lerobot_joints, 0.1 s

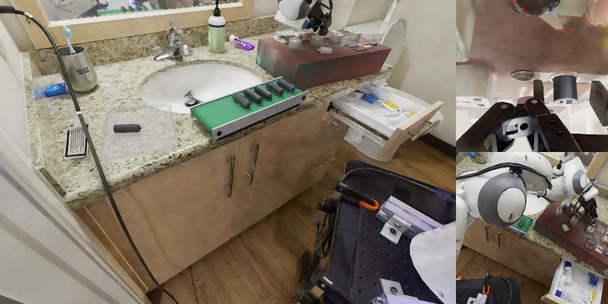R joints -23 51 -37 -78 -24 132 92, 681 413 110, 60 -40 -69, 55 83 0, 45. Camera -309 314 354, 65 30 -70, 45 -89 4
{"j1.pos": -22.6, "j2.pos": 51.4, "j3.pos": -36.9, "j4.pos": -78.3, "j5.pos": -24.0, "j6.pos": 132.0, "j7.pos": 91.7, "grip.pos": 51}

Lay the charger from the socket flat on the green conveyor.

{"j1.pos": -22.4, "j2.pos": 50.9, "j3.pos": -36.9, "j4.pos": -78.9, "j5.pos": -24.0, "j6.pos": 132.0, "j7.pos": 91.6, "grip.pos": 50}
